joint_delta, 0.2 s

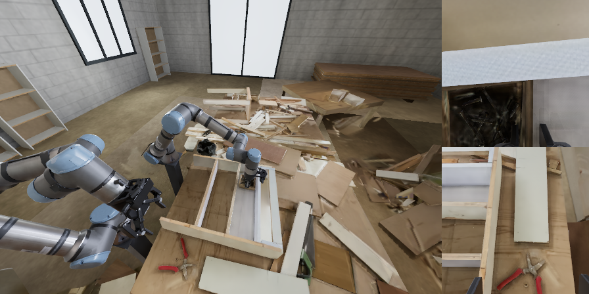R joints -72 -53 -113 -77 82 15, 371 -364 415, 48 2 -88, 2 -100 -1, 87. L joints -97 -127 -79 -66 93 -2, 677 100 62, -3 6 -100, -9 -99 -6, 22. Camera 623 -551 929, -15 75 -64, 98 19 0

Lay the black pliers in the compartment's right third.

L500508509484500500499
